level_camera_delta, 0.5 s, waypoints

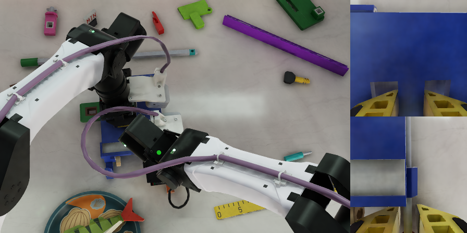R 17 840 267, -6 95 31, 99 1 14, 14. L -69 818 370, 17 99 -2, 12 -4 -99, 21. Camera 859, 4 91 41, 100 -4 0

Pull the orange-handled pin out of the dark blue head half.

R500497508504501499501 L499499507504500501479
